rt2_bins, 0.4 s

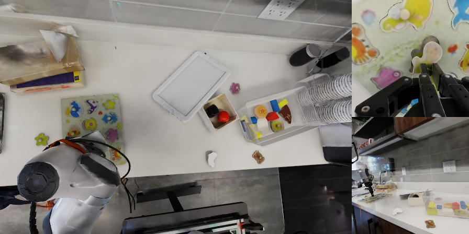R 473 411 43, 21 6 -98, 31 94 13, 11. Camera 454 200 700, 16 -17 -97, -4 -99 17

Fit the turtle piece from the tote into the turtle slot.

0 128 130 120 128 133 126 254
